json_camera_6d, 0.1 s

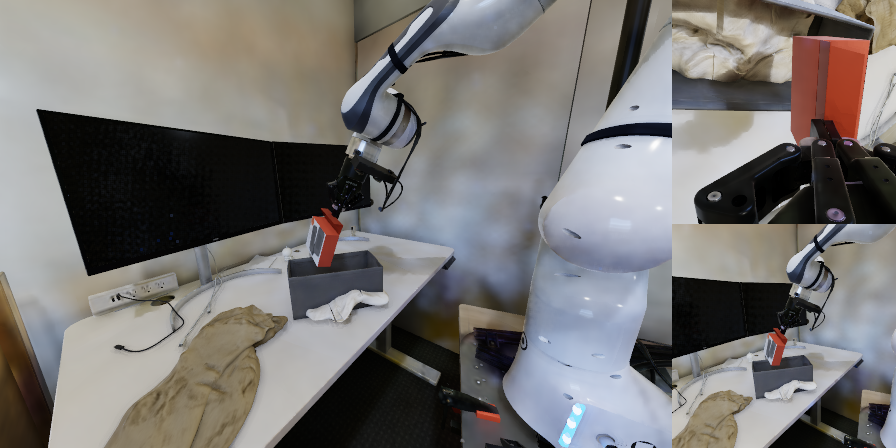R 0 -31 659, -39 88 28, -84 -21 -50, 3. Camera 407, -4 -97 -22
{"arm": {"position": [0.000, -0.031, 0.659], "rotation": [0.379, 0.432, -0.818, -0.841, -0.209, -0.499], "gripper": 0.003}}

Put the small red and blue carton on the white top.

{"arm": {"position": [-0.011, -0.041, 0.645], "rotation": [0.280, 0.452, -0.847, -0.862, -0.271, -0.429], "gripper": 0.000}}
